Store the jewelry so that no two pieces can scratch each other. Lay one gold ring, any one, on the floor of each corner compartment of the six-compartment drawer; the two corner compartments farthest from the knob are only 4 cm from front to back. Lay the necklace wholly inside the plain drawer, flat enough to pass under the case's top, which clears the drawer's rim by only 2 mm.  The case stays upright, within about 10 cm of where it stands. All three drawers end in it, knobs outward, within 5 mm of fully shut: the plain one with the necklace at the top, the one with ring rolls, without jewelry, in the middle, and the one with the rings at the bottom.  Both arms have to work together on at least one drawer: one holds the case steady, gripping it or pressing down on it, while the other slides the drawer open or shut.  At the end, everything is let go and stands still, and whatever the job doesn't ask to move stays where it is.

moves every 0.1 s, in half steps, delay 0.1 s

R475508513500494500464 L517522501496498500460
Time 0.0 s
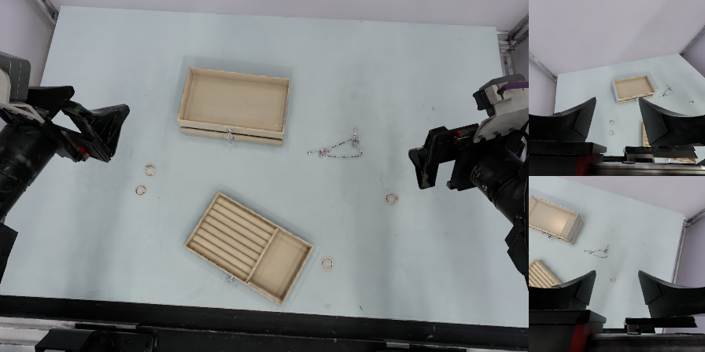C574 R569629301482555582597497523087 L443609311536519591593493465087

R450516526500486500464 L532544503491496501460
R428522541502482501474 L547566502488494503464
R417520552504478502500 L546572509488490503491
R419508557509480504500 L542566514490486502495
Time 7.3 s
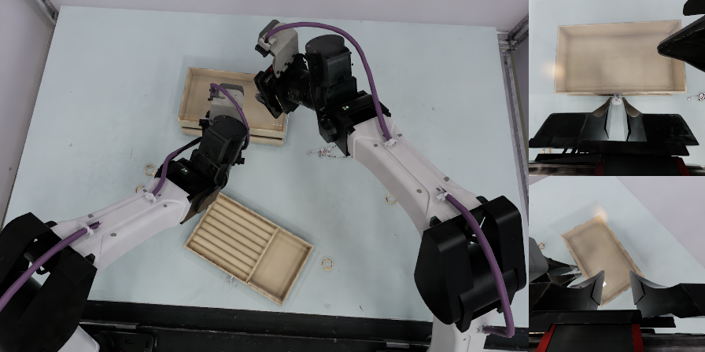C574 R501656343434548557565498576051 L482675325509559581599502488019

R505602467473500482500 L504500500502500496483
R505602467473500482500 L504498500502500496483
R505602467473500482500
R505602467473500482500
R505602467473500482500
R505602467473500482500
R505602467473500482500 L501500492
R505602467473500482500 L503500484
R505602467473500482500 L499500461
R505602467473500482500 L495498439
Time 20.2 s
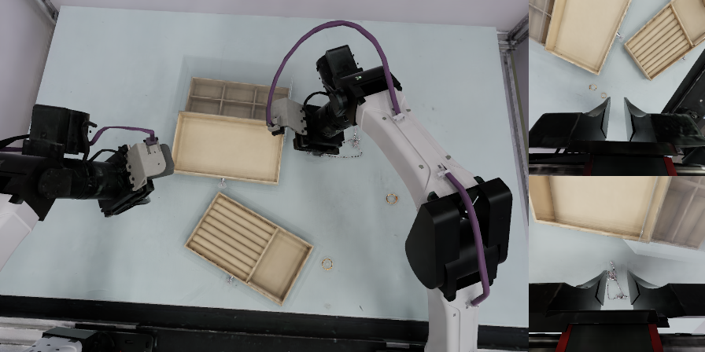C574 R526679319458591501496497600040 L448657288552583519536499407026

R506558481488496497500
R504556480488496497500
R504554480488496497500
R503546484488498497500
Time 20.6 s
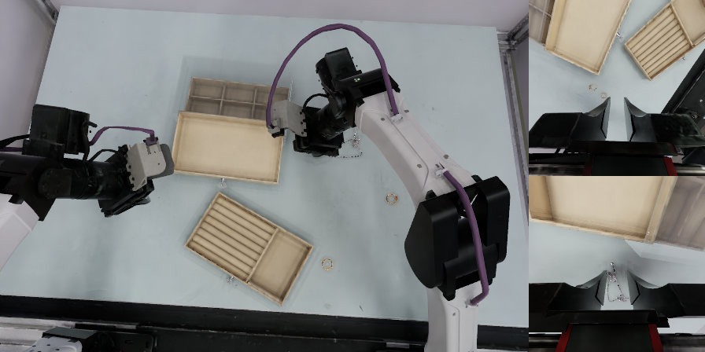C574 R526682319459591499495499600040 L448657288552583519536499407026

R501534487490498498500
R499518491
R501516492
R502510496
R503504499
R501504498494500499465
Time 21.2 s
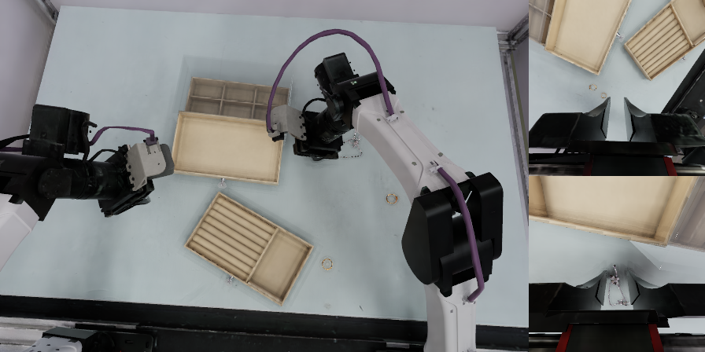C574 R527684318459591497494501600040 L448657288552583519536499407026

R501506498496500500465
R501504494496500500477
R500504489493500501500
R501506487491500501500
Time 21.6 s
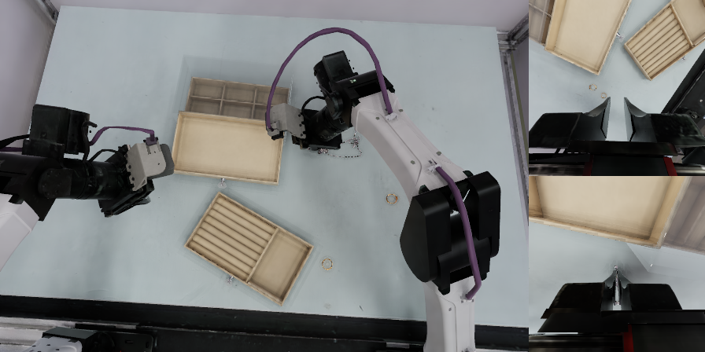C574 R526684319459591498493499600003 L448657288552583519536499407026

R501506487491502501500
R498504488493500501500
R498504488493500501500
R499504491494500499500
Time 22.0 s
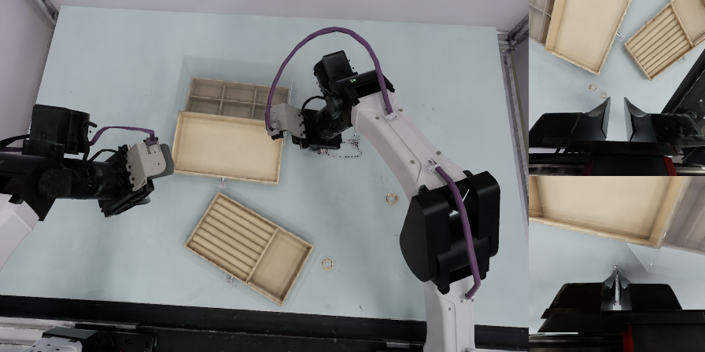C574 R526684319459591498493499600003 L448657288552583519536499407026

R499504491
R499504491
R499504491
R499496491
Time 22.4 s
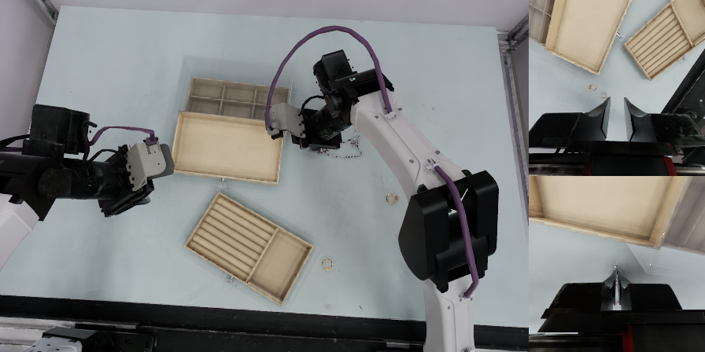C574 R526684319459591497493500600003 L448657288552583519536499407026

R499488491
R501474492497502501500
R502460496
R503440503502510510500
R503418512506518516500
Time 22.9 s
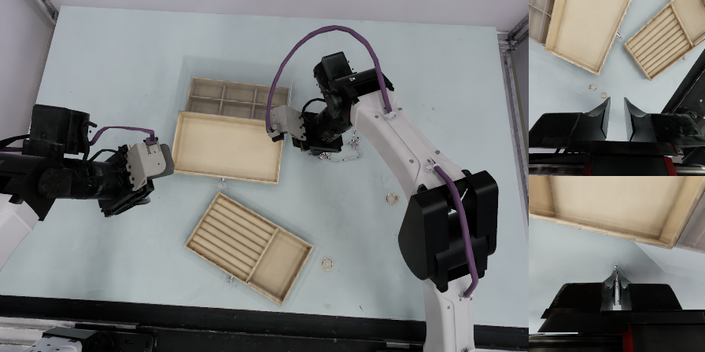C574 R527684315460591491493507600003 L448657288552583519536499407026

R505396524511526524500
R509374530515532530500
R511354531520536535500
R510346528522536535500
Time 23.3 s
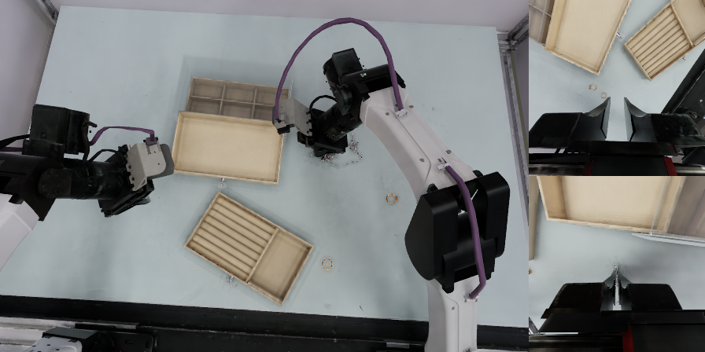C574 R528679315453588492503511599003 L448657288552583519536499407026

R504350526524536536500
R501356529526536537500
R493362527526534535500
R486360529528532536500
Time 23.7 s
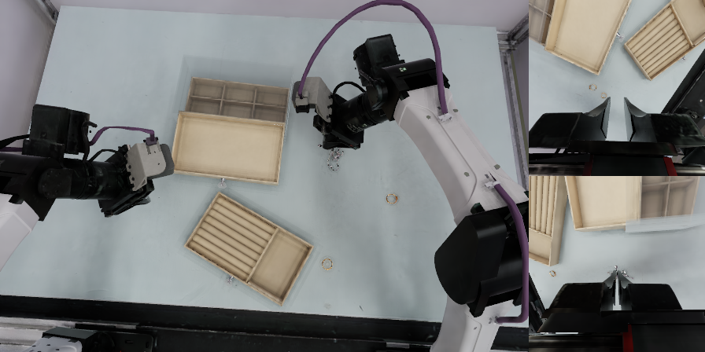C574 R530664314440580503520512597003 L448657288552583519536499407026

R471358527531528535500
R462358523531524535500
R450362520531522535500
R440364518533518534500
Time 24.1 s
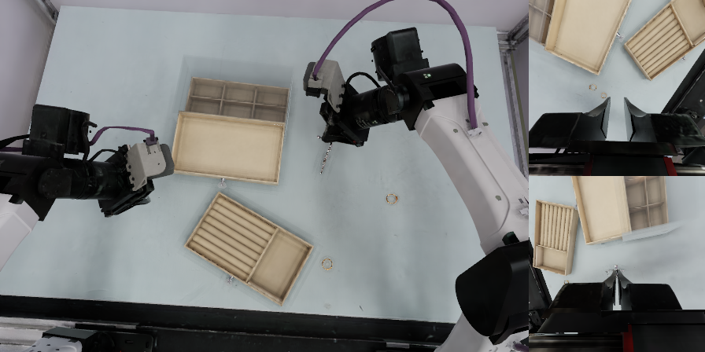C574 R527653315432572514531511594002 L448657288552583519536499407026

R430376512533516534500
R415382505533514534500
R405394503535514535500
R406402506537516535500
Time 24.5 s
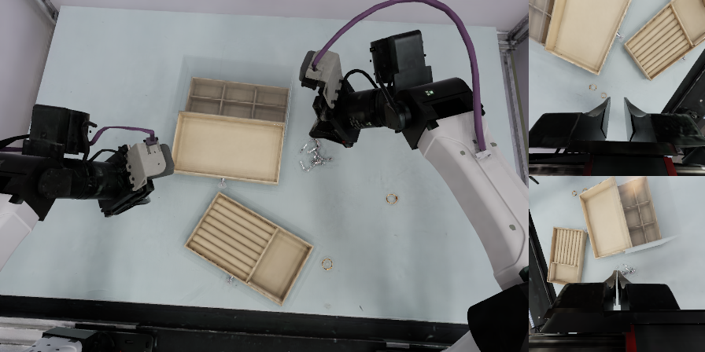C574 R517646312426564521537512592002 L448657288552583519536499407026

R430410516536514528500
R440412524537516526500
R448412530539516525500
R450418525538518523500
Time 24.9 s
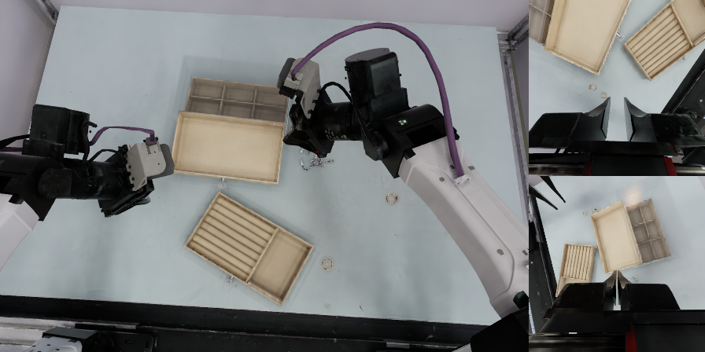C574 R508646310421556525539513591002 L448657288552583519536499407026

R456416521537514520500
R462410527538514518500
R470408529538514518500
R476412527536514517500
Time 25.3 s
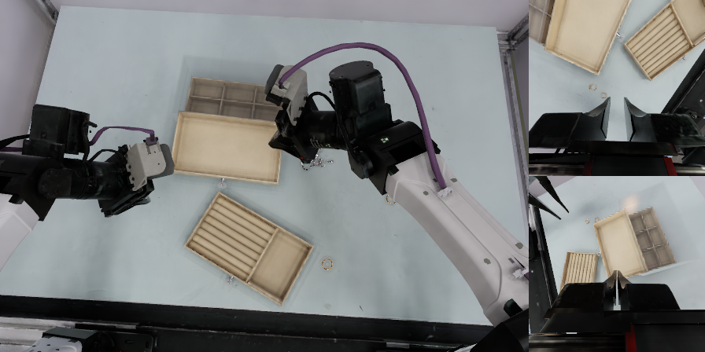C574 R502646309420553528541513591002 L448657288552583519536499407026

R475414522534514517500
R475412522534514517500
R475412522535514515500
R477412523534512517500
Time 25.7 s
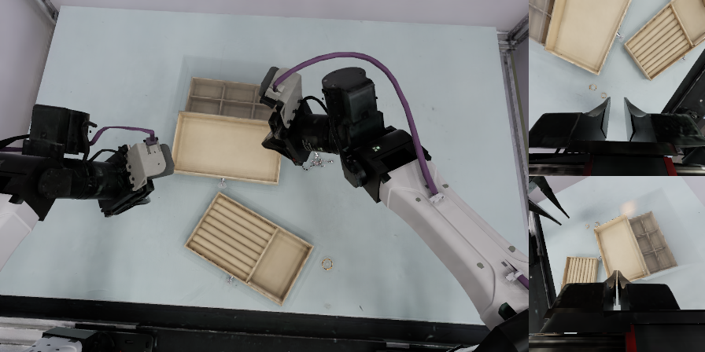C574 R499647309419551531542512590002 L448657288552583519536499407026

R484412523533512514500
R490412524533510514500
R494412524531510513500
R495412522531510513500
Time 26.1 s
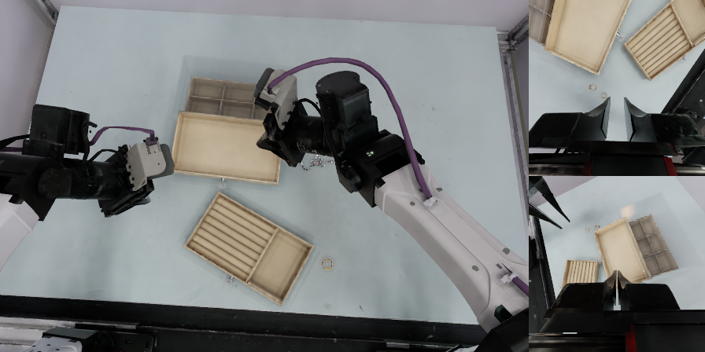C574 R497646309419549532543512590002 L448657288552583519536499407026

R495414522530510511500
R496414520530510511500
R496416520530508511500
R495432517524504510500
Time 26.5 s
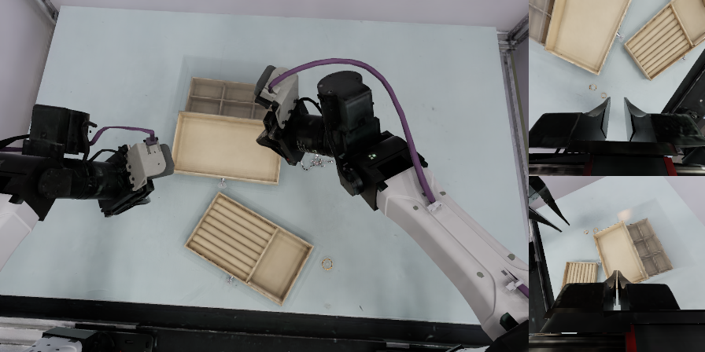C574 R497642309420547536545508589002 L448657288552583519536499407026

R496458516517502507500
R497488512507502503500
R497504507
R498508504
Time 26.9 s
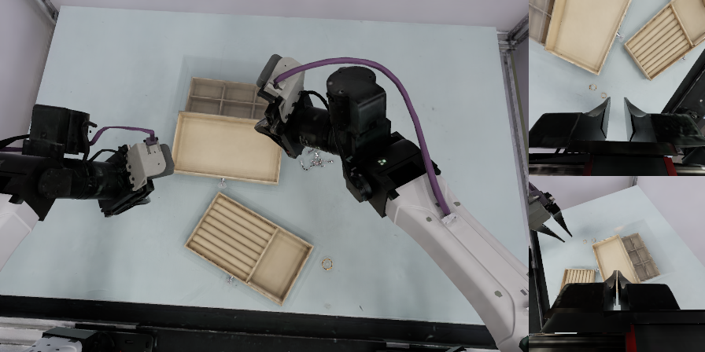C574 R497634312419540543547501588002 L448657288552583519536499407026

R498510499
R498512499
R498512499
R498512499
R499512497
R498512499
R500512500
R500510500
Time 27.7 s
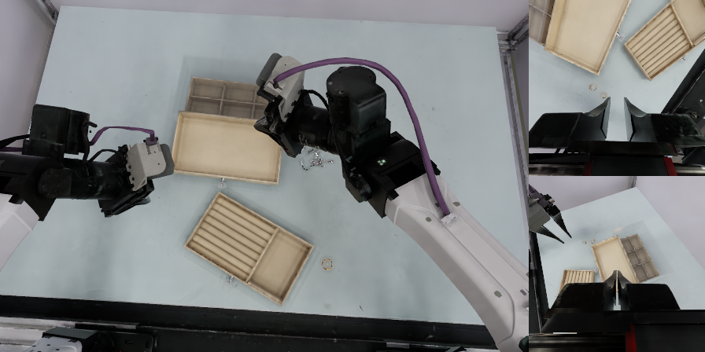C574 R497634312419539543547501588002 L448657288552583519536499407026

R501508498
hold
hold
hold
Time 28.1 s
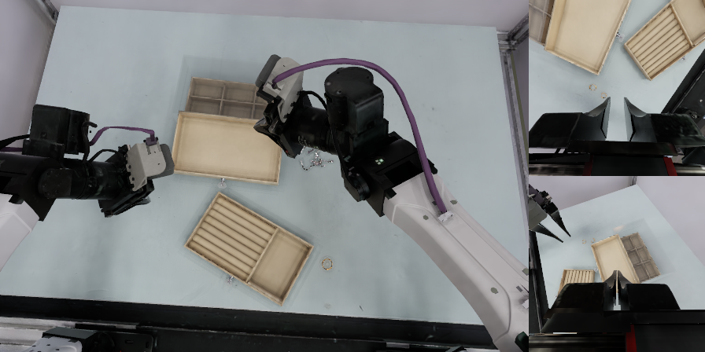C574 R497636312419540542547501588002 L448657288552583519536499407026

hold
hold
R513508499496494494539
R524518499494488489539
R543536501490480478528
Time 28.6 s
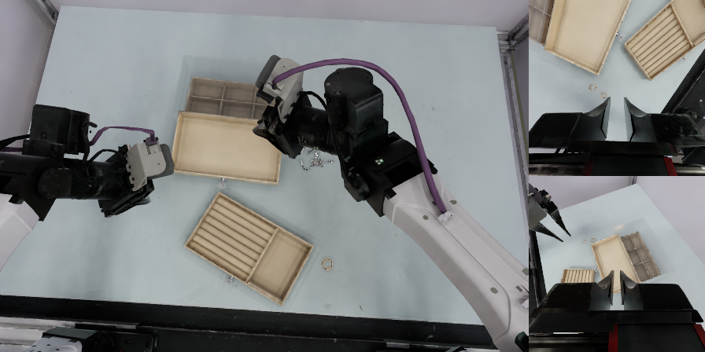C574 R497637311419542540545502589039 L448657288552583519536499407026

R556544506488472471500
R571544511489470465500
R578548505488466462500
R577552492487462460500
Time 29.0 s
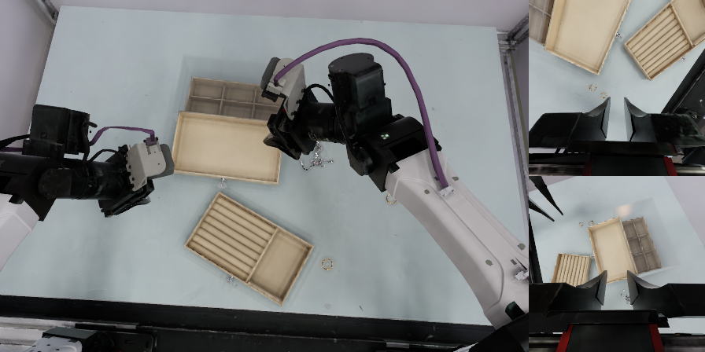C574 R505645314423556529536502593040 L448657288552583519536499407026

R578556485487460460500
R580558482487460460500
R580558480487460460500
R577560483489462459500
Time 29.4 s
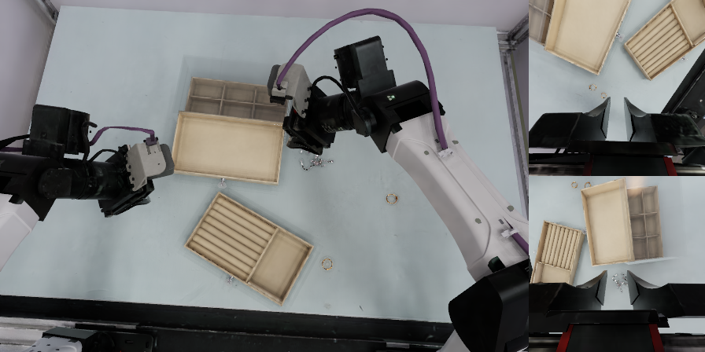C574 R514654314431571513520502598040 L448657288552583519536499407026

R573560486492464457500
R558544486494472467500
R553538488495476470500
R547530492498480473500
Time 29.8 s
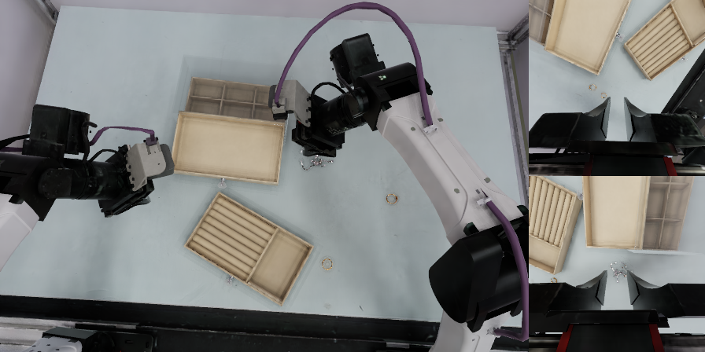C574 R521663312442582501506503600040 L448657288552583519536499407026

R542526498501482477500
R539524499500484478500
R531516498499488482500
R528512501500490485500
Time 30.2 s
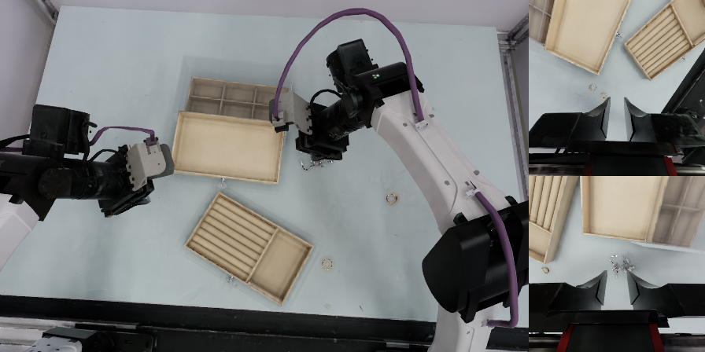C574 R524668312450587497499503600040 L448657288552583519536499407026

R524508499499490487500
R522508499499490487500
R520510498499490487500
R520510498499492487500
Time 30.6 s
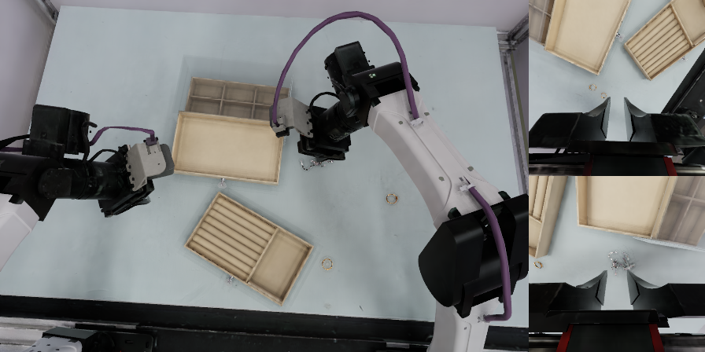C574 R527670313455589496495502600040 L448657288552583519536499407026

R519506497498492490500
R516500498499494493500
R514498497498496495500
R512494497
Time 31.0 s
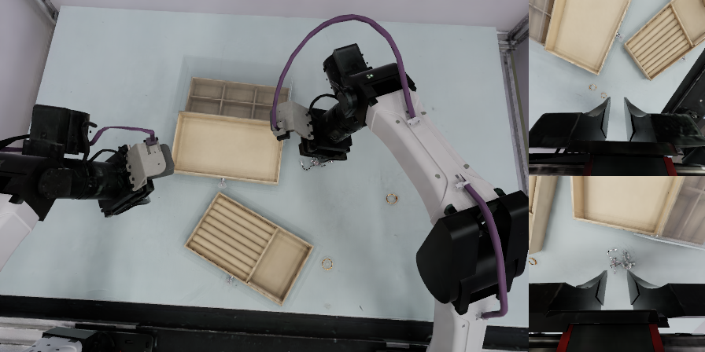C574 R528672313458590496493502600040 L448657288552583519536499407026

R512492497
R510492496
R508492497
R505494498
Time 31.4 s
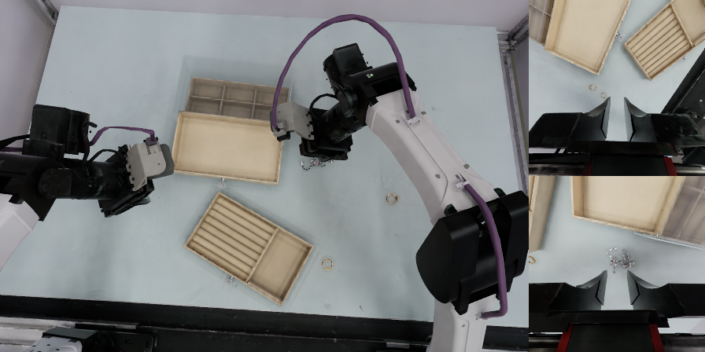C574 R528671313458591496492501600040 L448657288552583519536499407026

R503498497
R502502496
hold
hold
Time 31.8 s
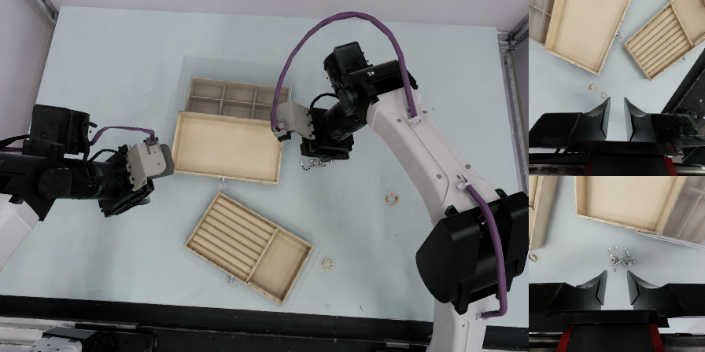C574 R528671312459591495492502600040 L448657288552583519536499407026

hold
R509514499499504506488
R520526498498510514488
R529540493498514521491
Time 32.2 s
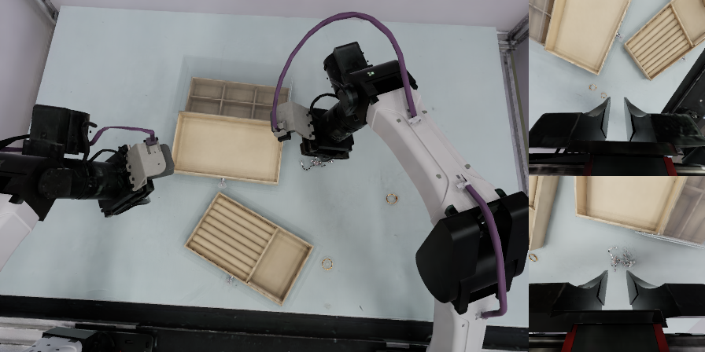C574 R529673312459591494492503600029 L448657288552583519536499407026

R532536496500516526500
R518506510508514527500
R498484519515508526500
R488476519516504524500
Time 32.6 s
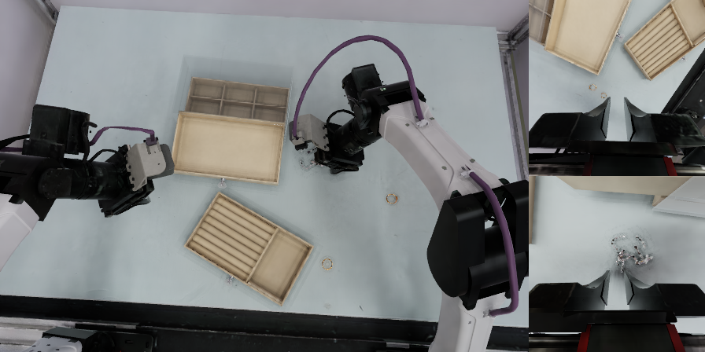C574 R536683310454588492500509600029 L448657288552583519536499407026

R485476511514502519500
R488482508511502515500
R491486507509502515500
R491490507508502512500
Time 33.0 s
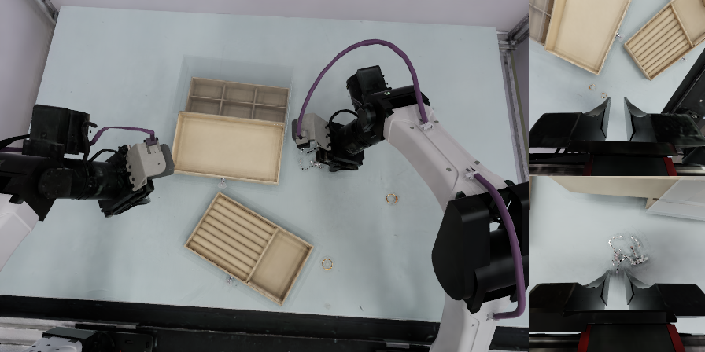C574 R535684310451587495499506600028 L448657288552583519536499407026

R491496505506502511500
R492502503506502511500
R494506504505502509500
R495506502505502509500
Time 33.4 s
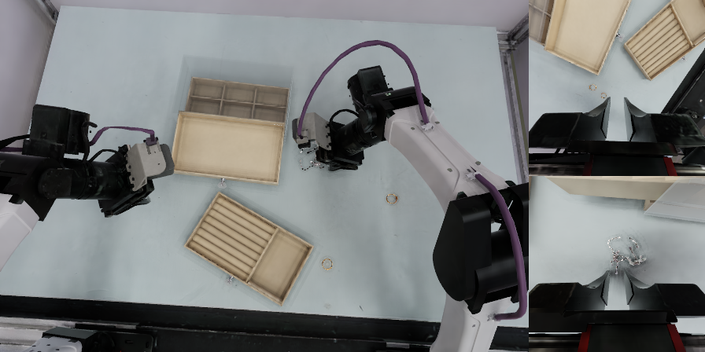C574 R535684311449586496500505600028 L448657288552583519536499407026

R495506502503502508500
R495506502503502508500
R495506502503502508500
R496506500503502508500
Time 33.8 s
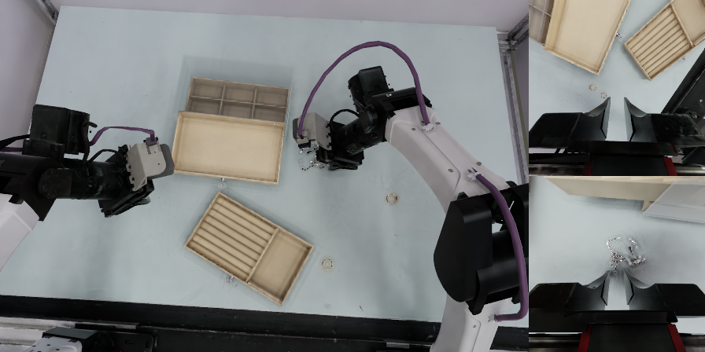C574 R535684311449586497500504600028 L448657288552583519536499407026

R494506498501502507500
R496506498
R496506498
R496506498
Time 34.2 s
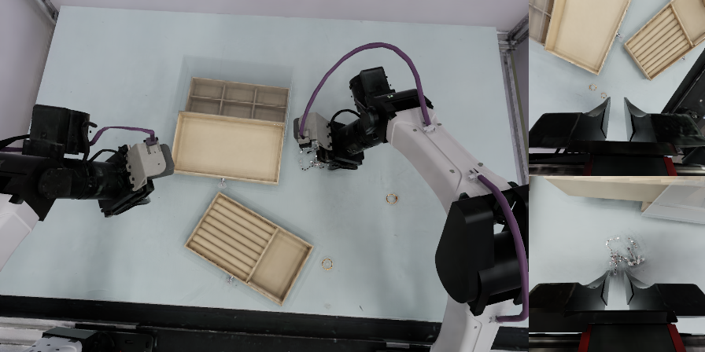C574 R535684311448585497500503600028 L448657288552583519536499407026

R492506494
R488506493
R488506493499500502478
R490506493499500502478
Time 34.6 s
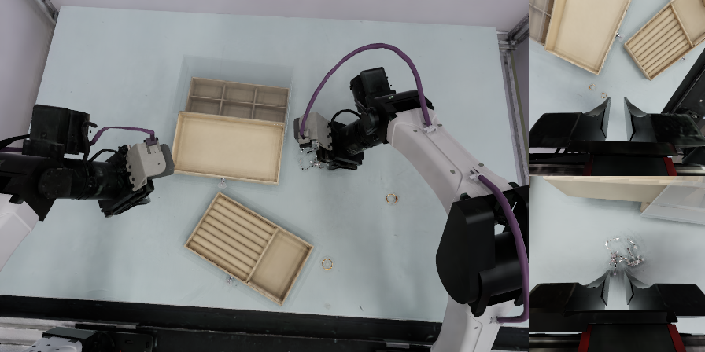C574 R534684312447585499500501600021 L448657288552583519536499407026

R493504491497502501485
R496504483493502501500
R496506483493502501500
R496506483495502502500
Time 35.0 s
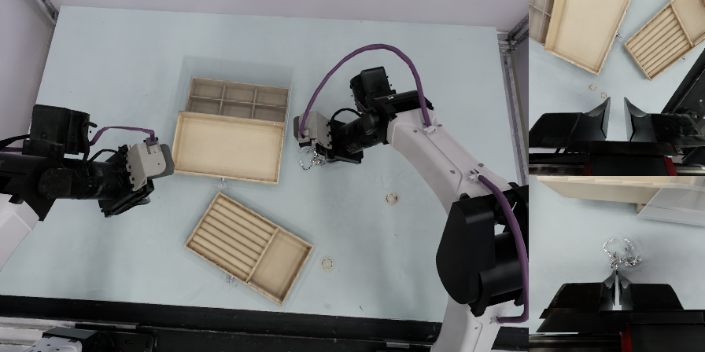C574 R534684313447585500501500600004 L448657288552583519536499407026

R496506483495502502500
R496504483495500502500
R496504483493500501500
R496504483493500501500
R496506483493500501500
R495506485493500501500
R495504485493500501500
R495504485493500501500
R497504486493500501500
R497504486493500501500
R497504488
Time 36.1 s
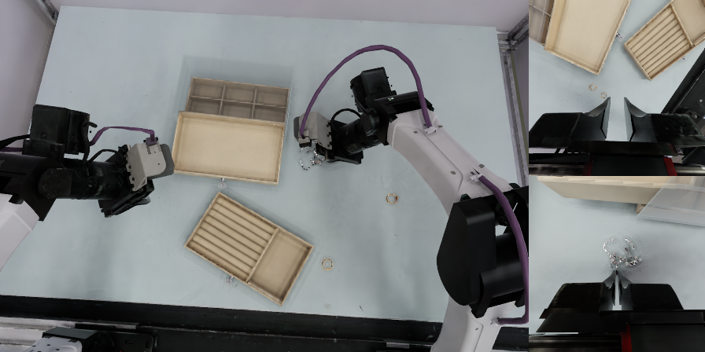C574 R534684313446584500501500600004 L448657288552583519536499407026

R498504490
R498504490
R499504491
R499504491
